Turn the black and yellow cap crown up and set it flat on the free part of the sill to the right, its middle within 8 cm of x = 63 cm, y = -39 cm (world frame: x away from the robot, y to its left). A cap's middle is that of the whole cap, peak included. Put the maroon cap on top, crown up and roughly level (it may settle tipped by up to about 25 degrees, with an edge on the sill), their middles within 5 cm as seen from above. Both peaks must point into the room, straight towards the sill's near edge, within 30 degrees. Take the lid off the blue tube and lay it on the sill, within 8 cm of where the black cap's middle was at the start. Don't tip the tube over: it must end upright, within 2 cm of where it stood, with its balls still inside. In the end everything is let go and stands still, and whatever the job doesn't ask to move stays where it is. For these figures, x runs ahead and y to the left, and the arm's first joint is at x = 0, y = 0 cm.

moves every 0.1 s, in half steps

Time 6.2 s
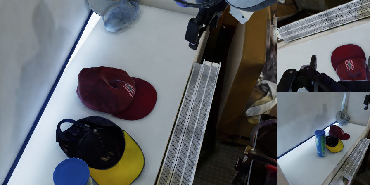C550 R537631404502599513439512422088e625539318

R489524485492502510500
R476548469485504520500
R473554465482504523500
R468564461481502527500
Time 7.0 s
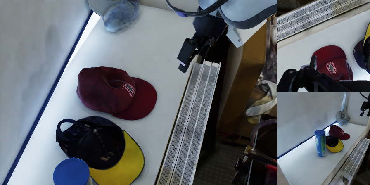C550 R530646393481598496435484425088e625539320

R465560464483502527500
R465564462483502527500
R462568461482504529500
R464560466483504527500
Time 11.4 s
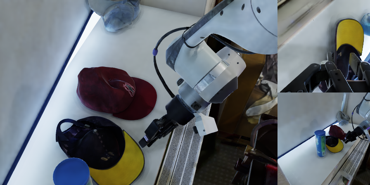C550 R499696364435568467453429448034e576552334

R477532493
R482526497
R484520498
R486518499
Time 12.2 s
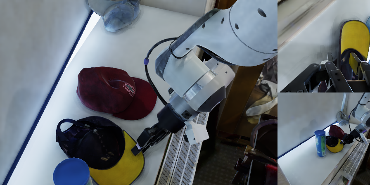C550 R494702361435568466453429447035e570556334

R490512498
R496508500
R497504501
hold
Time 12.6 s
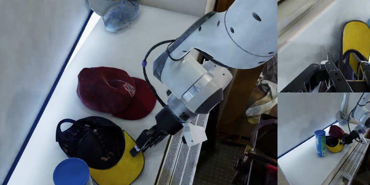C550 R493703361435569466453430447035e568557334

hold
hold
R500500500500502500466
R502500501500502500466
R502500501500500500469
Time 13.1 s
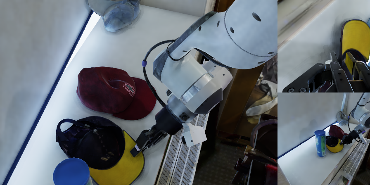C550 R493703361435568467453429447016e568557334

R502500501500500500479
R502500501500500500490
R504502501
R504502501
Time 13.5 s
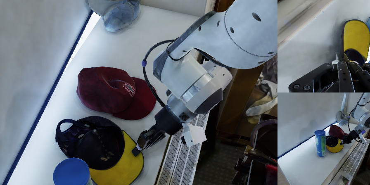C550 R493703361435568466453429447001e568557334

R506502502
R506502502
R506502502
R506502502
R506502502
R506502502
R507454509501500496500
R509404514502500494500
R513368522514496482500
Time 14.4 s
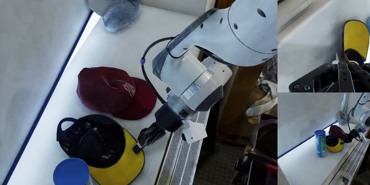C550 R494700363438571467451432446000e572555333

R513340522523494475500
R509330514532492470500
R509334504532492470500
R509376493523496479500
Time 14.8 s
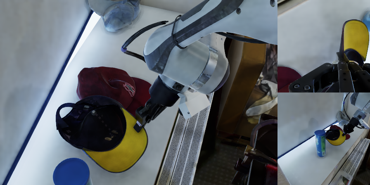C550 R494680368453585476444450433000e587545329

R510422487512500492500
R513464488
R516488493
R510494496
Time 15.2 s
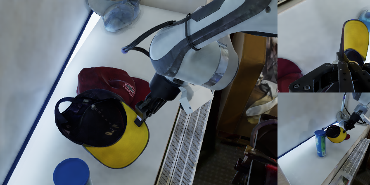C550 R495674367454586479443453432000e595542327

R504490495
R500488496
R500486496
R500488494
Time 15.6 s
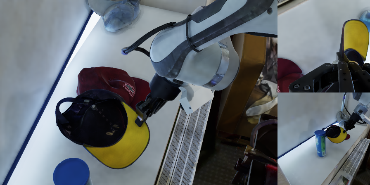C550 R496673367455587480443454432000e596542327

R501490496
R503494497
hold
hold
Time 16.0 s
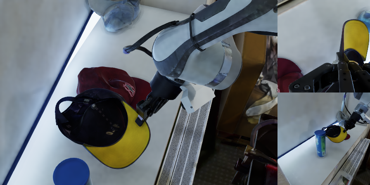C550 R496672367454587479443454432000e597542327

hold
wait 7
R501474507509496488500
R501466509512496487500
R500436511518496481500
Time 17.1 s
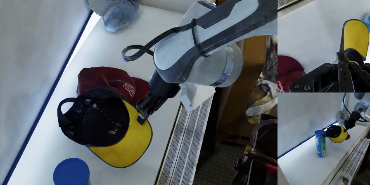C550 R497671368460590483442461429000e599541327

R499434508516496487500
R504416517521496480500
R510406523526494474500
R517402537530492467500
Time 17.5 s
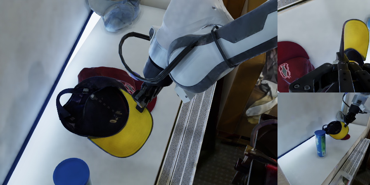C550 R497661370469595493442475423000e606540327

R525400551534492464500
R531412568538492465500
R535424579540492464500
R538440588540492464500
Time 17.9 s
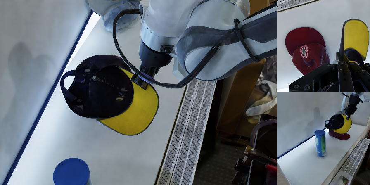C550 R499646379485598515445504416001e612539326

R538452593540494464500
R532468575529496471500
R531474579530496473500
R532480586533496472500
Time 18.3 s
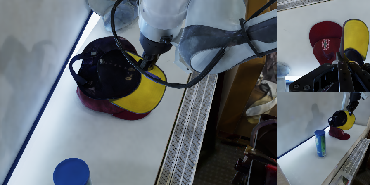C550 R503640390495595532451525417001e612539325

R529486578528496474500
R529486585530496473500
R530484592533496472500
R527486582529498475500
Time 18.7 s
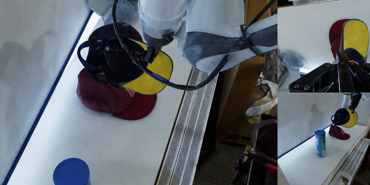C550 R507637401501588547458543420001e611539325

R528490587532498474500
R531492594535496473500
R527496582529498475500
R529502589532500474500
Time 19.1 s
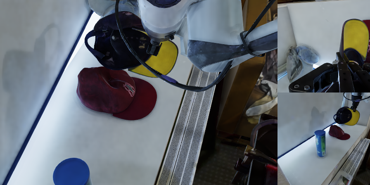C550 R510636411506579561466559427001e608540326

R530506596535500473500
R528506587531500476500
R528514591532500474500
R529518595535500473500
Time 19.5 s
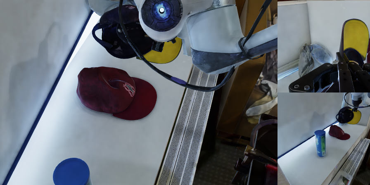C550 R514637422510567574475574437001e604540328

R526518590531500476500
R527528595531502476500
R529532600534502475500
R529534600533502477500
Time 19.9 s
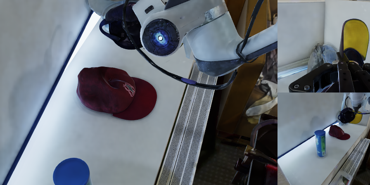C550 R517641433513553584485585449001e597542331

R528540602533502477500
R528544602536502476500
R526544601536502476500
R526548603538502476500
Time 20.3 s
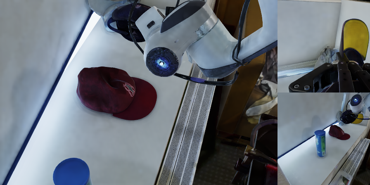C550 R521648444515538591495593463001e587547335

R524552602537502478500
R524554602537502478500
R519566592534502479500
R516570578531502482500
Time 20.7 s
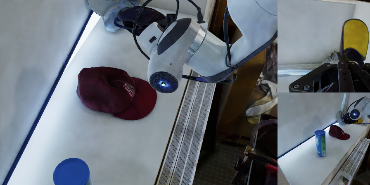C550 R524657455515522596504597477001e575554340

R511570565527502485500
R508550551520504489500
R507542542516504491500
R506532535514504493500
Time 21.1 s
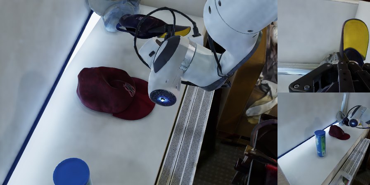C550 R524667459515514598509598484001e566562343

R508528529513504494500
R509526525511506494500
R510524523510506496500
R509520521510506496500
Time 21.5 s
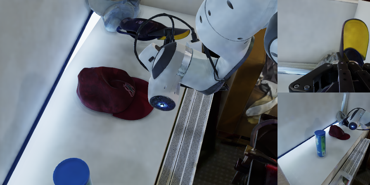C550 R524671460515512598510599486001e562566344

R508518518510504496500
R508516518510504496500
R509516516510504496500
R507512516508506497500
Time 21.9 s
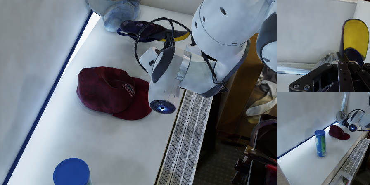C550 R524674460515511598511599488001e561568345

R507506516508506497500
R507502516508506497500
R509498514508506497500
R509498514508506497500
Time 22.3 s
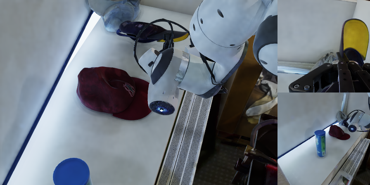C550 R524674460515510598511599489001e560569345

R512498513508506497500
R510502513505506498500
R509504510
R508504507
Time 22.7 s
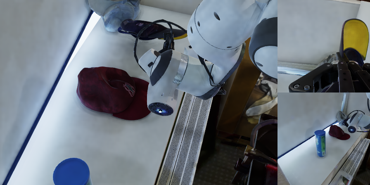C550 R524674462516506598512599491001e559571346

R505502504
hold
hold
hold
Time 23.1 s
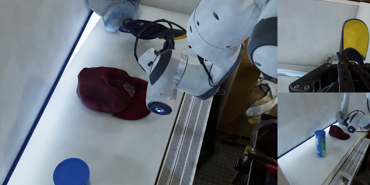C550 R525675462517507598511599491001e559571347

hold
hold
hold
hold
hold
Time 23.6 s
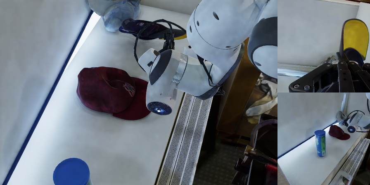C550 R525675462517507598512599491001e559571347

hold
hold
R501508498499500497500
R499518497500498496500
R496524483493498497515
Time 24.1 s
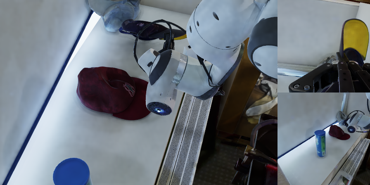C550 R525675462517507598513599491002e559571347

R493530469486498499515
R491542458478500502526
R490550449470500505516
R493558448465498506528
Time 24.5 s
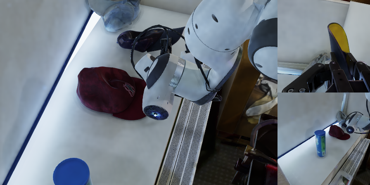C550 R522681457518515597513598483028e558571346

R496560451463498507520
R501562460463498507519
R504560467465500506509
R506554474470500505508
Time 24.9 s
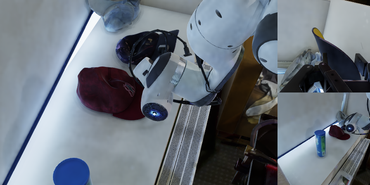C550 R521689451517530594510594468052e560570347

R506544479477500504500
R504538484481498505506
R503534486483498504506
R504534489483498504500
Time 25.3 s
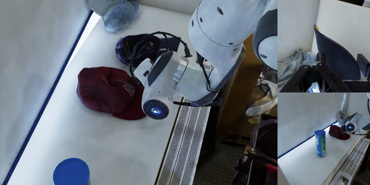C550 R521694450517537592509592462058e561570349

R504532491484498502500
R504534491484498502500
R501534492484500502500
R500532494486500503500
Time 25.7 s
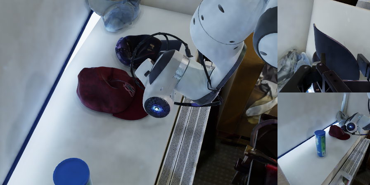C550 R522697449516541590508590457058e561570350

R500526496488498502500
R497522497490498503500
R497520497493498501500
R496518499493498501500
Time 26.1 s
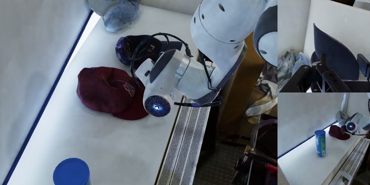C550 R522698449516543589508589455058e561570350

R496516499493498501500
R498516499493498501500
R500514500
R500510500
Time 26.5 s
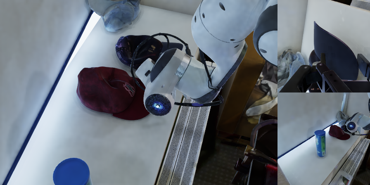C550 R522699448516545588507588453058e562570351

R499508502
R497504501
hold
hold
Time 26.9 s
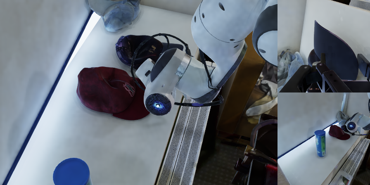C550 R521700448515546587508588453058e562571351

hold
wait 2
R496496479
R494496457
R490478438495502502500
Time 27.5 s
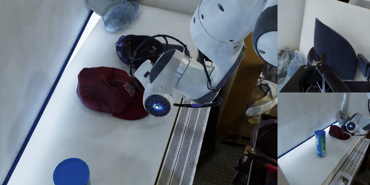C550 R520700446515547587508587452058e562570350

R494458424488506504500
R498420424475512507500
R501388427463516511500
R497378436454518514500
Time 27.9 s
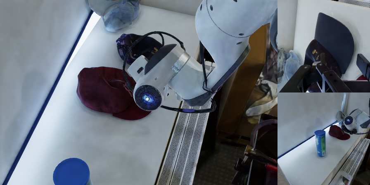C550 R516693438518558580501581441058e566564347

R493382441448518516500
R487404447448516516500
R477426450448516516500
R466446452449516514500
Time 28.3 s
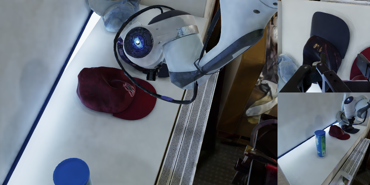C550 R511678432518578559488562422058e578554345

R451456455449516514500
R439466458449516514500
R434472461449518510500
R426482459449518508500
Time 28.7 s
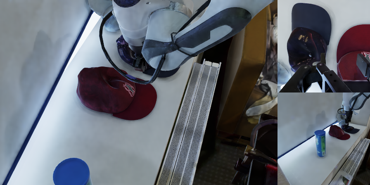C550 R500671427513592536476538411058e580554347

R418494458450516506500
R432506466460512503500
R429514467462512502500
R429518467462512502500
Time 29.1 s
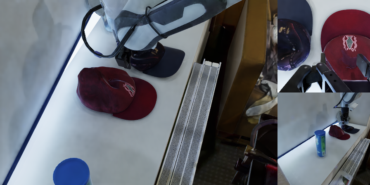C550 R489669424509598517468519407058e576558351

R430516465463512500500
R448514473472508500500
R456512476475506498500
R461510474477506499500
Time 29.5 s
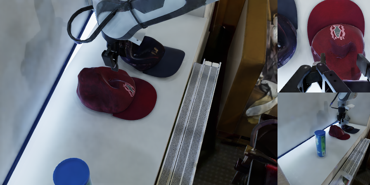C550 R480671422506600504464506407058e572564356

R464508471477506497500
R468506472477506497500
R474506472480504496500
R478506474482504497500
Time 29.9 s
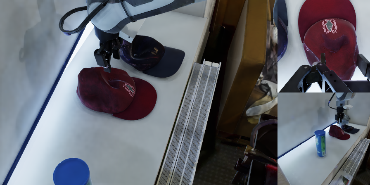C550 R476671421504600498462499408058e569568359

R482504475484502496500
R483504474484502496500
R483504472484502496500
R489504474486502497500
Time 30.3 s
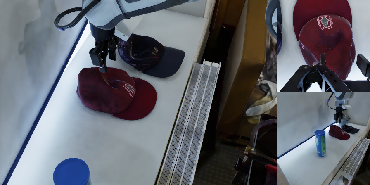C550 R472671420503600493460495408058e568572360

R495504474489502496500
R501502477490500494500
R503502475490500494500
R503500475491500494500
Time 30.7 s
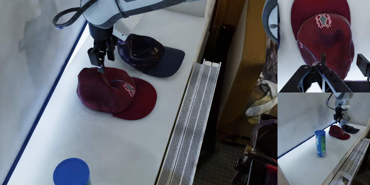C550 R471672420503600491460493409058e567573361

R505502476491500494500
R504502480493500495500
R503500486
R502500494
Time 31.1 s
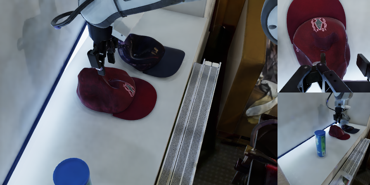C550 R472672417505599488460491409058e566573361

hold
hold
hold
R500526496
R500550489
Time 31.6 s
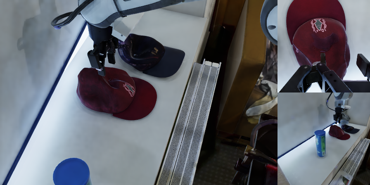C550 R472673417506599487460491409058e566574362

R499548491
R497556490
R495554491
R496552490505502504500
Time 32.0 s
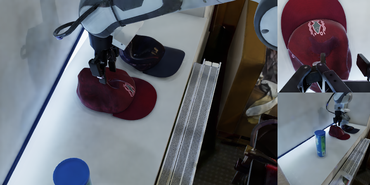C550 R472680415506599486460490409058e565577363

R497538492505502504500
R497532492506502502500
R499528493506502502500
R496526494507502503500
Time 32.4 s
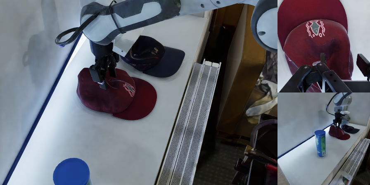C550 R472685414506599485460489409058e564578363

R496526494507502503500
R498526495507502503500
R499524493506502502500
R498524495506502502500
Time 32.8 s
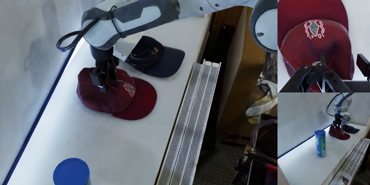C550 R472688414506599485460489409058e564579364

R498520495506502502500
R497516497507502503500
R497510497507502503500
R497506497508502501500
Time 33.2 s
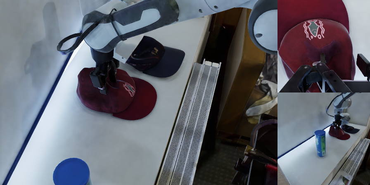C550 R472690414506599485460489409058e564579364

R499504497506502500500
R499504497506502500500
R503504499506500500500
R506502502
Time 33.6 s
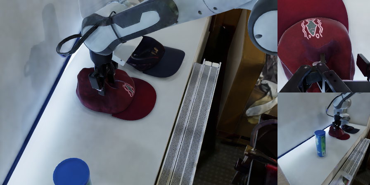C550 R471691413504599486459489409058e563579363

R507498503
R509496504
R507494503
R506494502
